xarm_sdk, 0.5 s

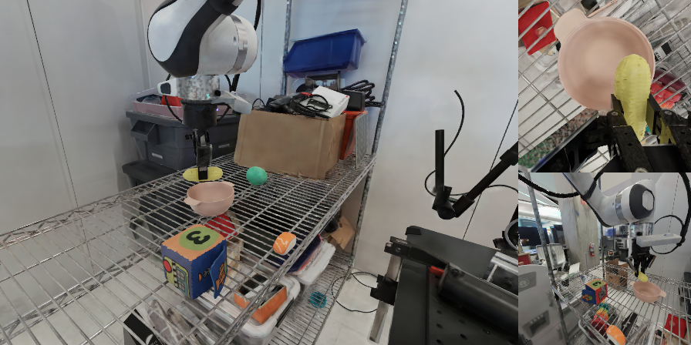R 779 -59 120, 3 -3 -100, -78 62 -4, 27. Camera 354 333 345, 52 -77 -37, -82 -57 4
arm.set_servo_cartesian([778.7, -59.4, 120.1, -177.4, -0.3, -128.5])
arm.set_gripper_position(256)

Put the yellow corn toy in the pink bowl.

arm.set_servo_cartesian([787.1, -72.4, 101.9, -177.7, -0.3, -135.6])
arm.set_gripper_position(5)
